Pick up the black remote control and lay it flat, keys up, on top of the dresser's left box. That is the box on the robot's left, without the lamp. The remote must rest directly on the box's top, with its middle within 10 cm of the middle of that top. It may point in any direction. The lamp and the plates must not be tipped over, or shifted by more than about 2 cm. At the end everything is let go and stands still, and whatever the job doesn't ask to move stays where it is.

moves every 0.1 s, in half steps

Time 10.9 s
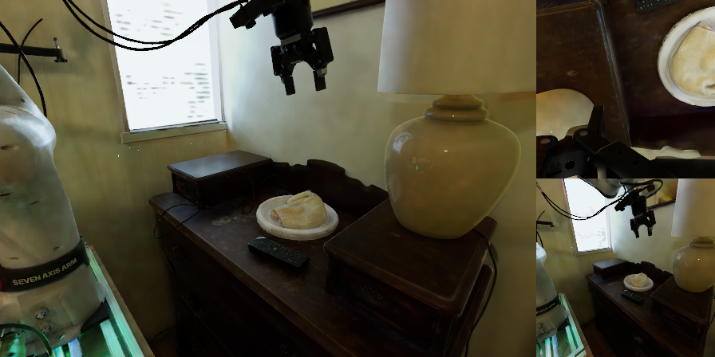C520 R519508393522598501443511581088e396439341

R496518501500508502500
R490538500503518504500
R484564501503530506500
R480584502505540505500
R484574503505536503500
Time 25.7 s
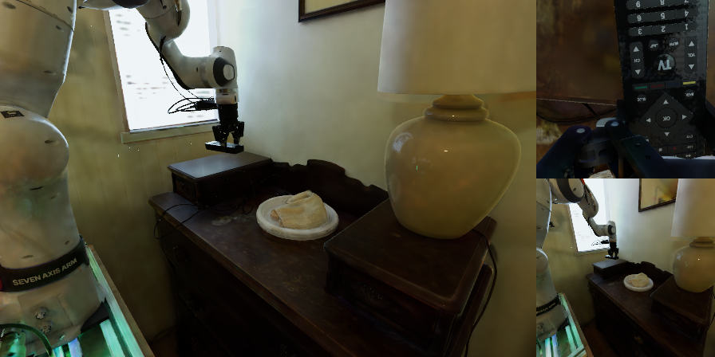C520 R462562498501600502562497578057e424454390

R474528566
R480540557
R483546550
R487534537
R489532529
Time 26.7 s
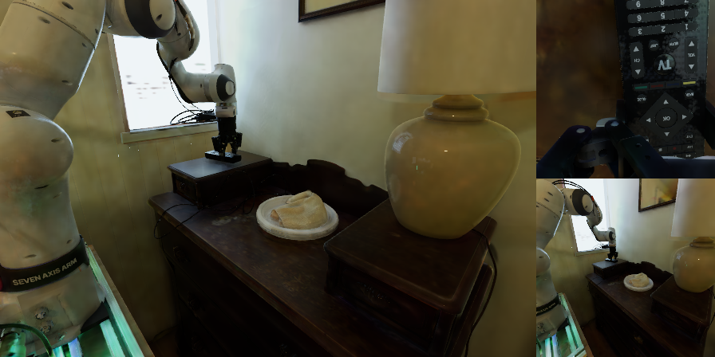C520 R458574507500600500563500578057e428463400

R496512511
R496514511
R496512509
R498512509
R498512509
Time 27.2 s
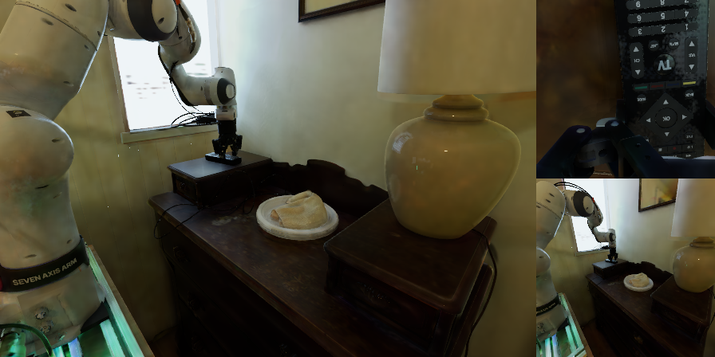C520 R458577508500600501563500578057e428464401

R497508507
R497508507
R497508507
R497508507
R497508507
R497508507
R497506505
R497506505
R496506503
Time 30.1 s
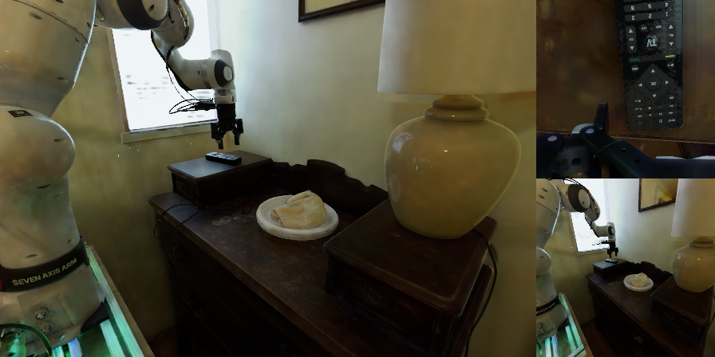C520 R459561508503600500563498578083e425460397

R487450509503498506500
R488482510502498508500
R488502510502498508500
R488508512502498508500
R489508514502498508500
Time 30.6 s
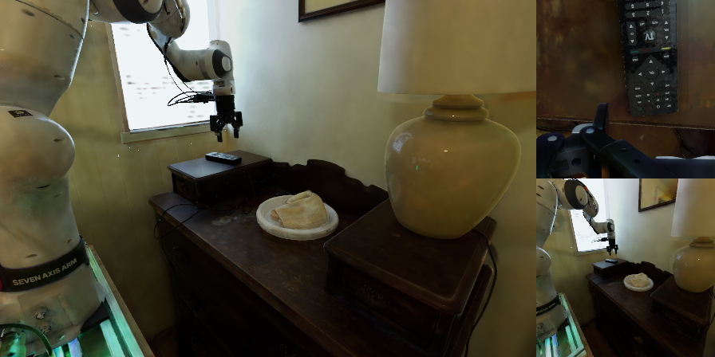C520 R459556507503600500563497577083e424458395

R489508514502498508500
R492508514501496506500
R496506513
R500504510
R502502508
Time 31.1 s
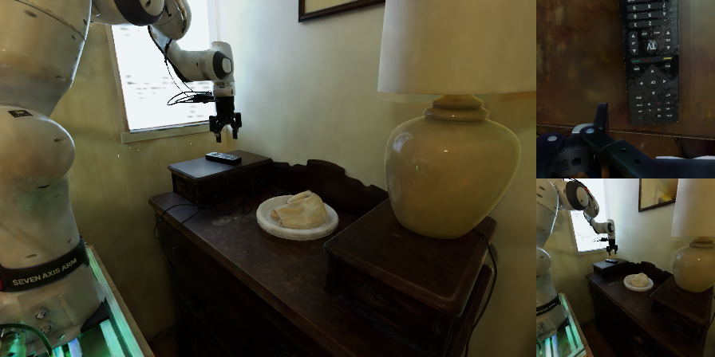C520 R458557509501600501562499578083e424459396

R501500504
hold
hold
hold
hold
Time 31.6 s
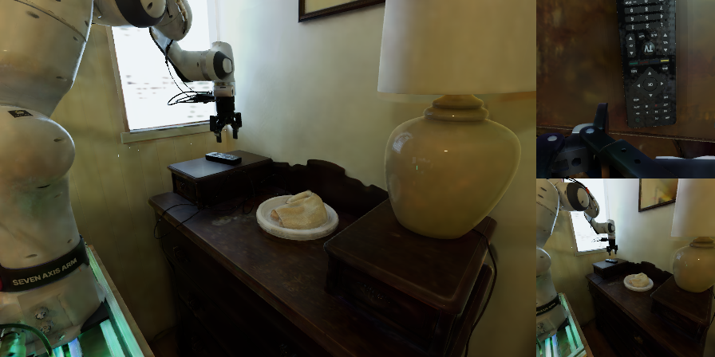C520 R458556509500600501562499578083e425459397

hold
hold
hold
hold
hold
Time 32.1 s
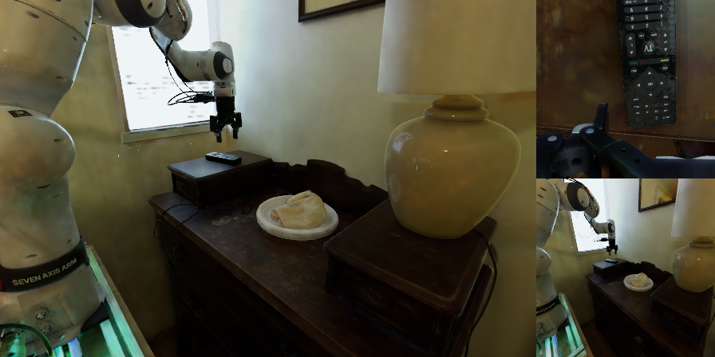C520 R458556509500600501562499578083e425459397

hold
hold
hold
hold
hold
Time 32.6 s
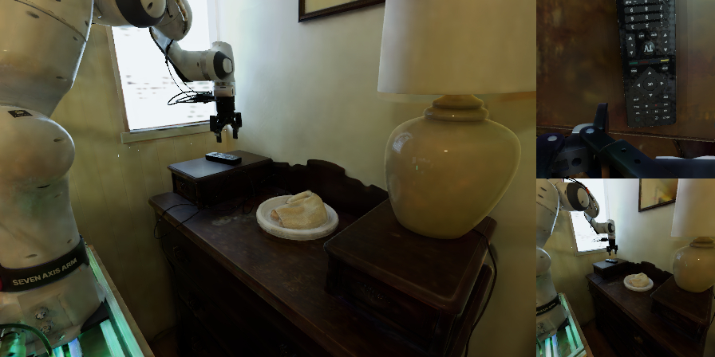C520 R458556509500600501562499578083e425459397

done
